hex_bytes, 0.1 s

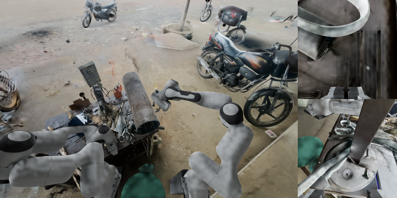R 58 907 623, -52 75 -40, -60 0 80, 45. L -299 1052 342, 1 100 -4, 46 -4 -89, 4. Camera 1072, 0 78 62, 100 0 0

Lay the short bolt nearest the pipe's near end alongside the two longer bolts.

800800800800800800676800800800800800800FF9
